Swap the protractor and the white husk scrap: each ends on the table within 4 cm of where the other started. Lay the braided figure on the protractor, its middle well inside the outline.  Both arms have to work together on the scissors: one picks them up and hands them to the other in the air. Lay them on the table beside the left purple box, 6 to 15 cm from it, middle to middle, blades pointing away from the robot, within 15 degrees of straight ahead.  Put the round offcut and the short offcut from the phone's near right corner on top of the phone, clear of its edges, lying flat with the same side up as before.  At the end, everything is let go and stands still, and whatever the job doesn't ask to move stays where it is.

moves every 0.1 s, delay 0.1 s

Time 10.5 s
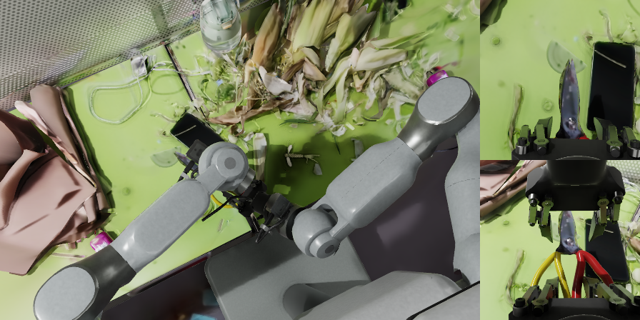C578 R484791298437564543551493585033e598713321 L471790308478596518555497583057e425700232

L499504500499501501460e501497503
L499501499499501501460
L499500500500500500460
L500500501501500500467
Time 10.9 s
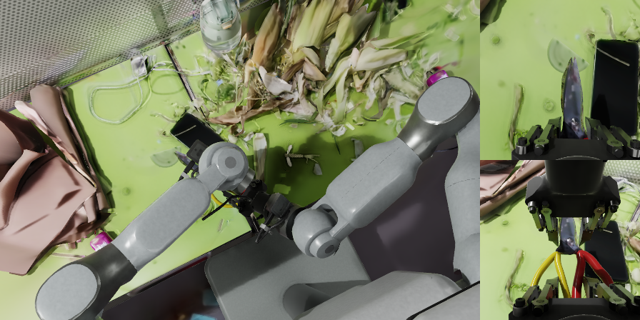C578 R484791298437564544552493585033e598713321 L471791307478596517556498583034e426700233

L500500501501500500467
L499500501500500500467
hold
hold
hold
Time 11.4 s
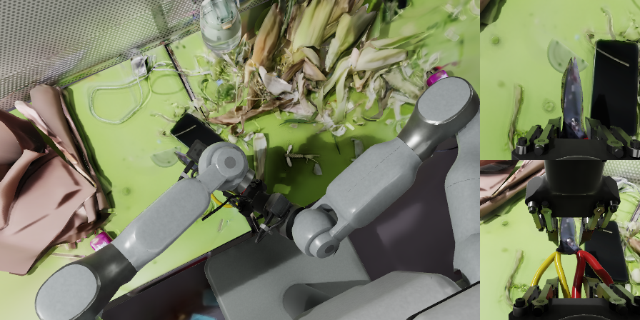C578 R484791299437564544552493585033e598713321 L471791307478596517556498583034e426700233

hold
R500501499500500500514
R500501499500500500510
R500500499500500500508
hold
R501500502
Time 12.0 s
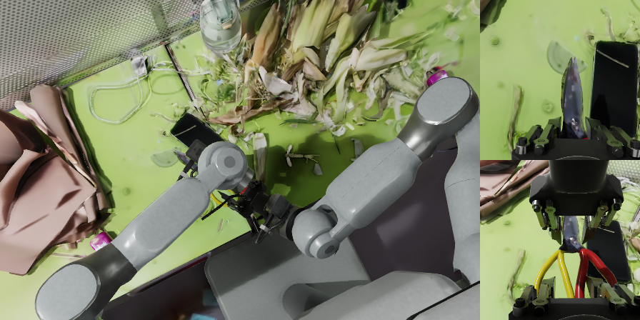C578 R483791298437564543551493586041e599713321 L471791308478596517556498583034e426700233

R500500502
R506495498
R512489494
R530488494498505499500
R545489499497510498500
R556498504495514496500 L492501493500502500490
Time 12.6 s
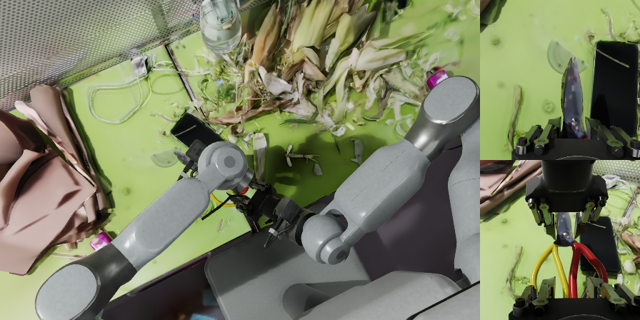C578 R494787296441566547557493582041e604713321 L471791308478596517556498583034e424700230

R561506509494517496500 L483501487500504499490
R563510512494519495500 L466503476499508499490
R565512511494519495500e532494496 L456503469499511499490
R565511511494518495500e533490495 L448505462498511499490
